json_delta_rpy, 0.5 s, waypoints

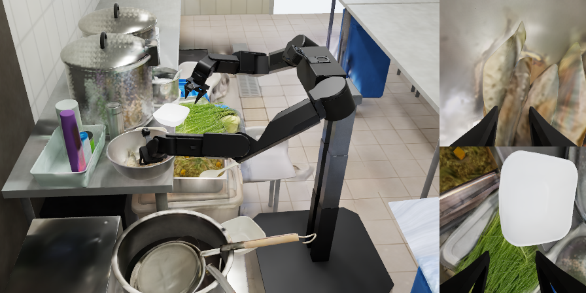R 471 -366 115, 40 0 -92, 80 -49 35, 49. L 684 28 52, 48 -38 -79, -82 -52 -24, 33. Camera 553 1565 1164, -9 -82 -56, -99 11 0

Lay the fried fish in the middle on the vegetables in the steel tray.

{"right": {"position": {"x": 0.0, "y": -0.1, "z": 0.2}}, "left": {"position": {"x": 7.5, "y": 3.0, "z": -20.2}, "rotation": {"roll": 0.4, "pitch": 0.2, "yaw": 0.3}, "grip": 0.28}}
